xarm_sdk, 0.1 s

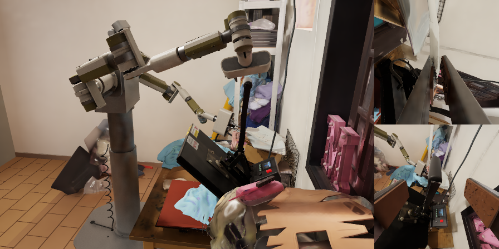R 641 -423 709, 15 89 -43, 98 -6 21, 75. L 682 79 306, 83 -54 -15, 30 20 93, 8. Camera 532 -1494 905, -10 93 -34, 99 10 0
right.set_servo_cartesian([641.1, -422.9, 708.8, 153.6, -61.3, 110.2])
right.set_gripper_position(763)
left.set_servo_cartesian([681.6, 79.3, 306.0, 99.3, 18.9, 59.8])
left.set_gripper_position(85)

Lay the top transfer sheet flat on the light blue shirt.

right.set_servo_cartesian([641.3, -422.9, 708.9, 153.7, -61.2, 110.2])
right.set_gripper_position(752)
left.set_servo_cartesian([679.5, 80.2, 319.2, 99.1, 22.2, 60.8])
left.set_gripper_position(0)
